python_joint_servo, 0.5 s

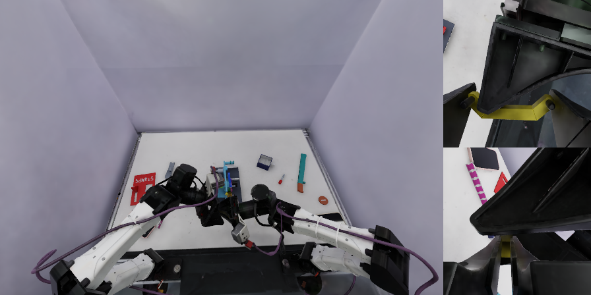R joints 52 72 41 11 -43 -78, 161 55 229, -12 96 -24, 40 26 88, 11. L joints -37 68 61 -41 46 6, 152 46 236, -5 -85 -52, -86 -23 45, 84. Camera -55 41 878, 62 -2 -79, -4 -100 0
right.servo_j([0.915, 1.252, 0.715, 0.197, -0.746, -1.353])
right.gripper.move(0.011)
left.servo_j([-0.648, 1.183, 1.060, -0.710, 0.797, 0.099])
left.gripper.move(0.084)

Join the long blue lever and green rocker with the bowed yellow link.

right.servo_j([0.916, 1.252, 0.715, 0.200, -0.746, -1.353])
right.gripper.move(0.034)
left.servo_j([-0.648, 1.177, 1.061, -0.717, 0.798, 0.099])
left.gripper.move(0.072)
